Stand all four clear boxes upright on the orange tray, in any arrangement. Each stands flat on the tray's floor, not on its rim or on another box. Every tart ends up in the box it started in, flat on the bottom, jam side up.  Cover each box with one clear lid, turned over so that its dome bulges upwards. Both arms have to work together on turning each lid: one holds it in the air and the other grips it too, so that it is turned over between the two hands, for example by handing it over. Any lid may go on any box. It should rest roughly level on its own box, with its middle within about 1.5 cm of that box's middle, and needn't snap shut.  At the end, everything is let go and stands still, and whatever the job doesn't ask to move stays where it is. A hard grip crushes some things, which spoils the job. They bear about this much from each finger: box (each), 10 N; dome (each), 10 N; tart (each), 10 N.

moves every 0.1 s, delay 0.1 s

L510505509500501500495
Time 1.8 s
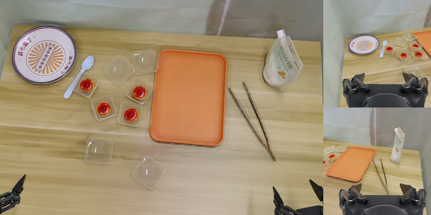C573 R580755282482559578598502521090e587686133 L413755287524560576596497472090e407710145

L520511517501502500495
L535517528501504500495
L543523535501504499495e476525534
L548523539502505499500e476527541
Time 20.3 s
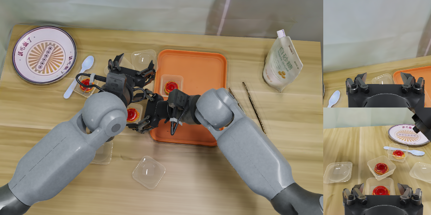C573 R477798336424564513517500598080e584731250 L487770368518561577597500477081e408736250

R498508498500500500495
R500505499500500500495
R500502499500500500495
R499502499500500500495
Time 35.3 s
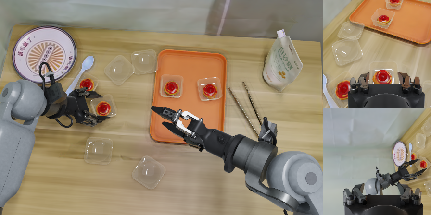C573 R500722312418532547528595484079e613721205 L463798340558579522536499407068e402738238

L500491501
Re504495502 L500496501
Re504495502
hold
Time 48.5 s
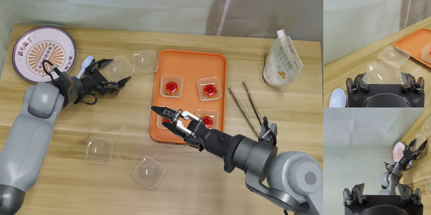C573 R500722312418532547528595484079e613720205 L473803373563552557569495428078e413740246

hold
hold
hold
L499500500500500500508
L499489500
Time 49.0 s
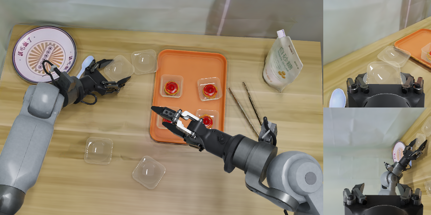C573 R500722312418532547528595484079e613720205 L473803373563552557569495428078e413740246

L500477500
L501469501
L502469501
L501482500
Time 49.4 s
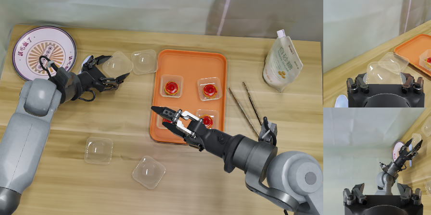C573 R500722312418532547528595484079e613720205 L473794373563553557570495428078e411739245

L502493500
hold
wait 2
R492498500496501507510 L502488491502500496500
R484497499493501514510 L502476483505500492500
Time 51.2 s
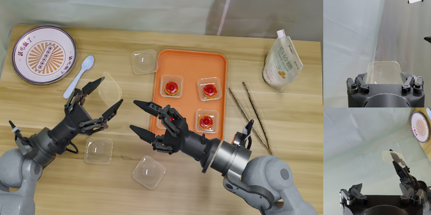C573 R486719312411502545484592465089e600733201 L476729328572468562559480422078e414745195

L502462473508500487500
L501473481506500491500e497496487
L501486490503500496500e491496494
L502498496
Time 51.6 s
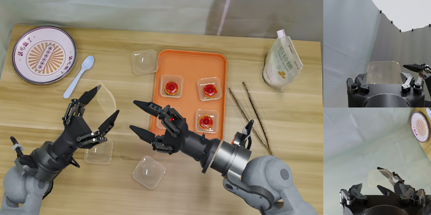C573 R486719312411502545484592465089e600733201 L476717320566453559556479420078e417745188

hold
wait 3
R487501505
R475501511
R467498514
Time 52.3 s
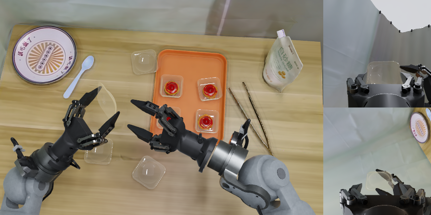C573 R481720314411503546485592465089e597735204 L476717320566454559556479420078e416744188

R466497515
R472497512501499501495
R479497510500499501495
R489498506500500501495
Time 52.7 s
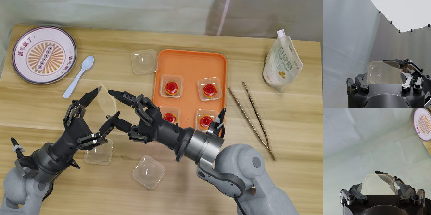C573 R471720319411502545485592465085e589740211 L476717320566454559556479420078e416744188

R496498502500500500495e492504502
R499500501500500500495
R500498501500500501495
R500499500500500501495
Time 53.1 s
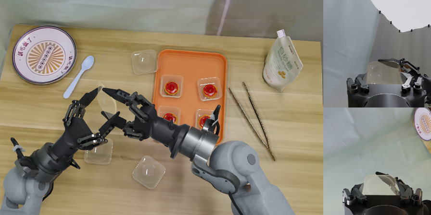C573 R469720319411502545485593465080e587742213 L476717320566454559556479420078e416744188

R500500501500500500495
hold
hold
hold
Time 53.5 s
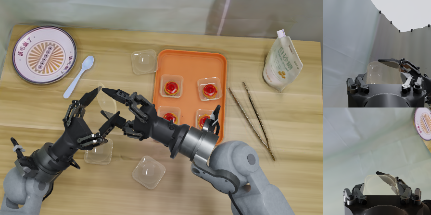C573 R469719319411502545485592465078e587742213 L476717320566454559556479420078e416744188

R500500500500500500508
L500499500500500500514
L500499500500500500512
L500500500500500500509
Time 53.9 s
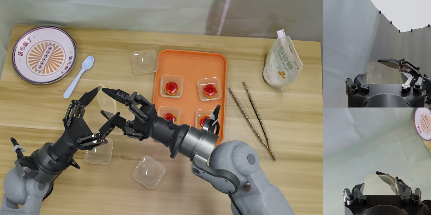C573 R469720320411502545485592465078e587742213 L476717320566453559556479420087e416744188

hold
hold
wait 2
L491507493
L483513485
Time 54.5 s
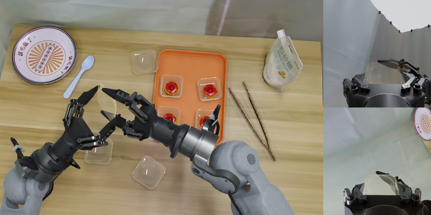C573 R469720320411502545485592465078e587741213 L476717318567453558556480420089e414743186

R509509501503501493500 L471525478499500501500
R518519502506502486500 L465532474498500503500e479484479
R530532503508503478500 L480542502495502512500e473491504
R537541503510504472500 L499547529492505519500
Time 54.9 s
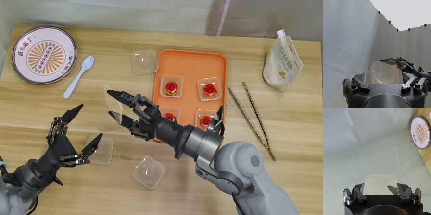C573 R476727320413515548501596472078e592738212 L466731312571461558556481419089e408740185

R541543503512505469500 L507541543493506520500
R541543501512504469500 L509542544493506521500
R540544499511504470500 L510541545493506521500
R540545500511504469500 L510540545492506521500
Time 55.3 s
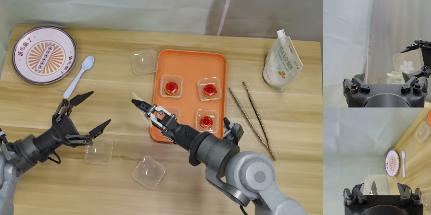C573 R493744323431542559543589487078e602731210 L470749329584492554553490416089e399740203

R538546499510504469500 L510541545492506521500
R537544499510504470500 L510540545493506520500
R537545498510503470500 L510541545493506520500
R537545498511503470500 L511542544492506521500
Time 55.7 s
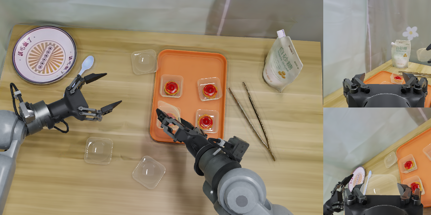C573 R510762324459557571578562495078e607728208 L475767347586524545547496412089e398738227

R537547498510504470500 L511541545492506521500
R537549497509504470500 L511540545492507521500
R534547498509504472500 L509539543492506520500
R533547498509504473500 L509538542493505519500
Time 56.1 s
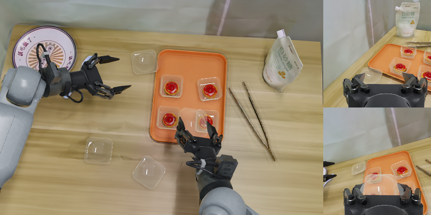C573 R528778325490555583597523496078e605729207 L480784364578554533539500408089e405731253

R524538497507503479500 L506531532494504515500
R517530496504502485500 L504522523495503511500
R508515498502501493500 L499512512498501505500
R502507498 L500503504
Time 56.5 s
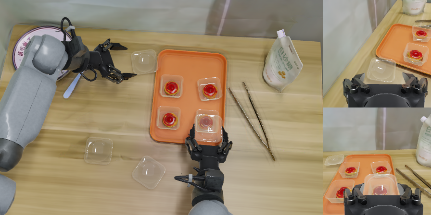C573 R536789325505549587600500494078e602732207 L483793374569567526534501406089e414724269

L498502500
hold
R500502499
hold
hold
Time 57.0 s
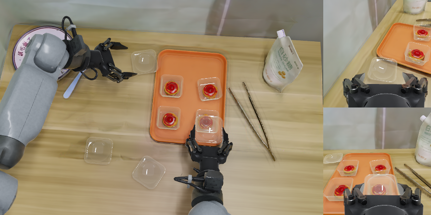C573 R536789325506549587600500493078e602732207 L482793374569567526535500406089e416724271

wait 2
R500507511 L508508503
R500515521499500499500 L516517507
R502518524 L522521507
R501517522 L520521508
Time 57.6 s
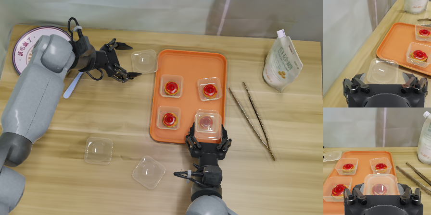C573 R535795330505550586600500494078e600734209 L488799376570567526535501406089e421723274

R501514514 L514518507499500501495
R501510508 L510514505499500501495
R500505503500501500514 L503507503499499501495
R500502501500501500512 L500503501500500501495
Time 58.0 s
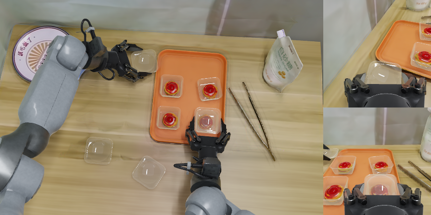C573 R536799334506550586600499493080e597735212 L493804378569567526535500406084e429720278

R499499501500500501509 L500500501500500501495
L500500500500500500495
R502499501 L500500500500500500495
R502498501 L500500500500500500495
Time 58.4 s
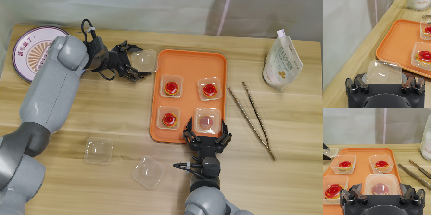C573 R536799334506550586600500493089e597735212 L493804378569567526535500406082e430720278

R501492494 L500500500500500500508
R499486487
R498478480
R499471478
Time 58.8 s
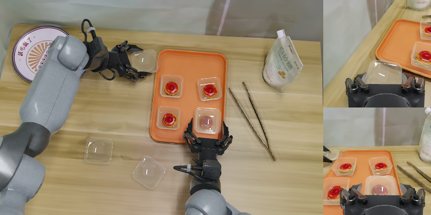C573 R535794330506550586600500493089e599734210 L493804378569567526535500406082e429720278

R499473483 L500488500
R500479488 L500477500
R500490493 L502469501e478499496
R500497497 L505468501e480497497
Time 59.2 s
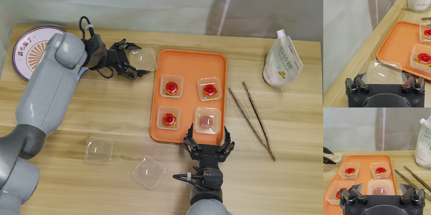C573 R535785325506550587600501493089e602732208 L492797378569567526536499407082e425721276

L502483500
L504491500
L502498499
hold
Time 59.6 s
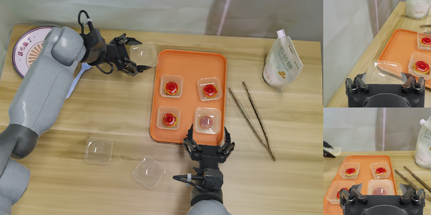C573 R535785324506550586600500493089e603731207 L492793378569568526535500406082e420721274

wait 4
R493492498498499506500 L498488491502498495500
R486483497495498513500 L496476482503496489500
R479468496492497522500 L492463469505493483500
R475460495491496528500 L494450463507491478500
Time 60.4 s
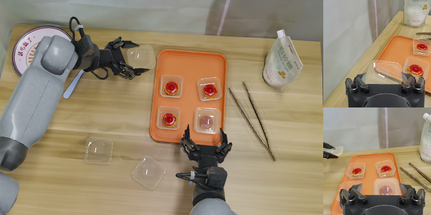C573 R529781322493558581598519495089e606728207 L490784372576556533541497409082e412727263

R474453496491496529500 L493446458507491476500
R476454496490496529500 L493445457507491476500
R475453497491496529500 L492445457508490477500
R477456497490497529500 L491445457507490477500
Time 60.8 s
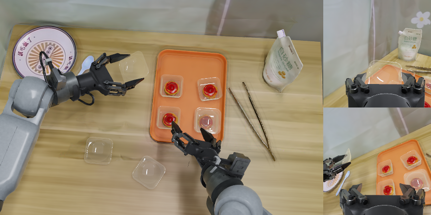C573 R516763319461559571580560495089e612721205 L486762355584523548552489415082e402738235

R475457496490496529500 L490446457507490476500
R476457497490496529500 L488446459507490476500e515513431
R476459496489497529500 L489448458506490476500e523510433
R476460497489497529500 L488446458507489476500
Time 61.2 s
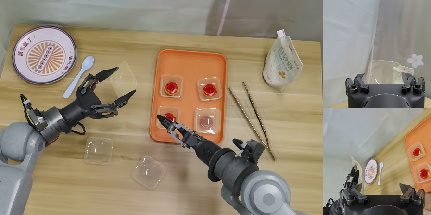C573 R503745316433545559547587487089e614719204 L482740338579489561557476421082e405743207

R474460497489497529500 L488449459506489477500
R474460497489497530500 L489450460506490478500
R474460497489497530500 L491461469505492483500
R475463497489497529500 L494472477503495488500
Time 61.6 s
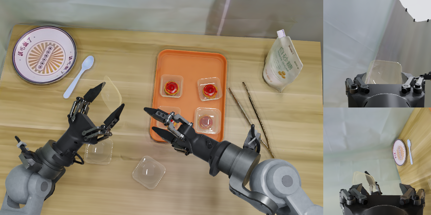C573 R492728313415520548507596473089e610724203 L477721323562462568558464427082e413743187

R480471498492497522500 L496486489501497494500e496494488
R485480499494498516500 L498495497e487495498
R492490501497500508500
R497498501
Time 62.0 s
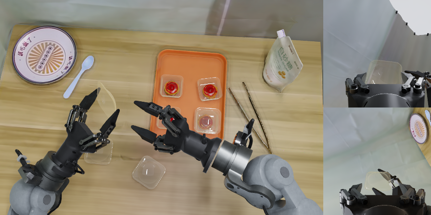C573 R485719312411502545485593465089e605729204 L476717320558458570558462428082e414742182

hold
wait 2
R487499506499499500500
R474498511
R467496515499499500500
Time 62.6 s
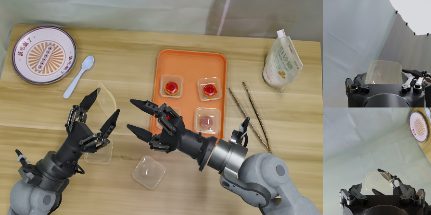C573 R481720314410504544486592464089e601732207 L476717320558458570558462428082e414742182

R466497515
R473496512500499501495e470519518
R479497509500499501495e473516511
R489497506500500501495
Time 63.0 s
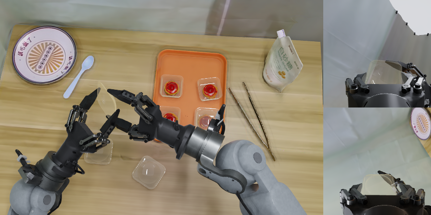C573 R470719319410504543486592463085e593738215 L476717320558458570558462428082e414742182

R496498503500500500495
R500501501500500500495
R500501501500500500495
R500501501500500500495
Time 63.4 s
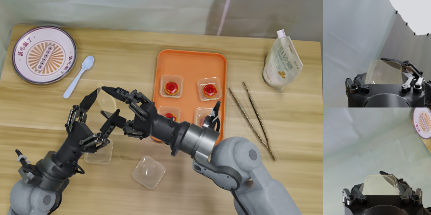C573 R469719320410504543486592463080e590740216 L476717320558458570558462428082e414742182

R500501501500500500495
hold
hold
hold
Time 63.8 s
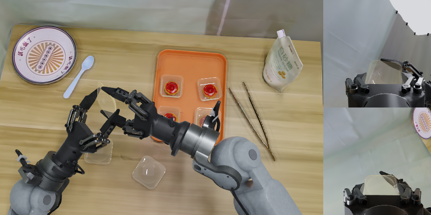C573 R469719320410504543486592463078e590740216 L476717320558458570558461428082e414742182

R500500500500500500508
L500500500501500500514
L500500500501500500508
L501501500500500500506
hold
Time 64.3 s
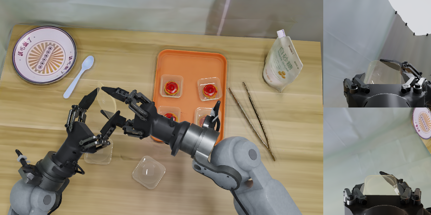C573 R469719320410504543486592463078e590740216 L476717320558458569558462428089e414741181

hold
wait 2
L492506491
L485511482
R505510501503501493500 L475522471498499501500
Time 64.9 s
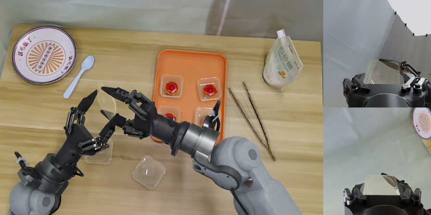C573 R469719320410504543486592463078e590739216 L473719317558457569558462428089e412739177

R510520502506502486500e505497498 L470528464498499502500
R516531503509503478500e512493499 L476544471491494509500
R521538504511504473500 L483556481484490515500
R522542503512504470500 L491556483482488518500
